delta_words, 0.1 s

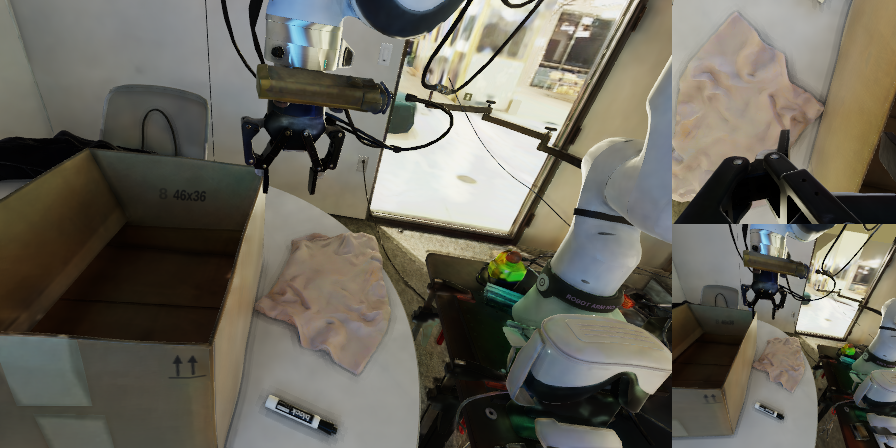R -40 220 447, -2 100 0, -96 -1 -27, 66. Camera 551, 8 52 85, 99 -14 0

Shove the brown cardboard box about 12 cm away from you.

R left 30 down 8 near 24 cw 6 open 1
